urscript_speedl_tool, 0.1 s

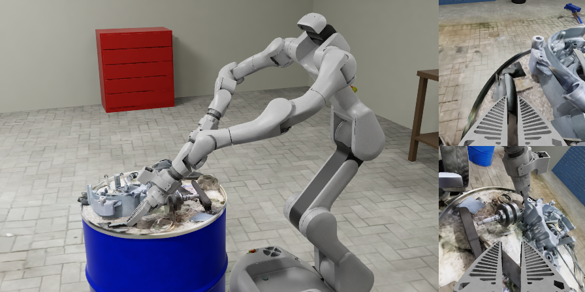R -135 744 1778, -44 70 -56, -89 -43 16, 38. L -317 844 1525, -67 74 -4, -5 0 100, 17. Camera 865, 0 34 94, 100 0 0

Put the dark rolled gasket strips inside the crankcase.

speedl(in_tool([-0.025, -0.135, -0.031, 0.21, 0.20, -0.67]), a=5) # right
rq_move(175) # right
speedl(in_tool([-0.001, -0.009, -0.001, 0.03, -0.02, 0.06]), a=5) # left
rq_move(221) # left
